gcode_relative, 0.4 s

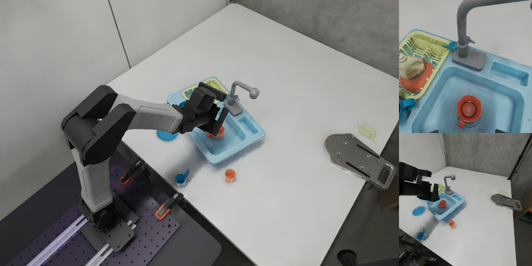R 465 -19 182, 75 9 -65, 11 -99 0, 74. Camera 65 -321 897, 40 36 -84, 66 -75 0

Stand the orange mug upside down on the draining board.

G91 G1 X9.5 Y-1.0 Z-20.0 A-0.2 B0.3 C0.6 S74.0
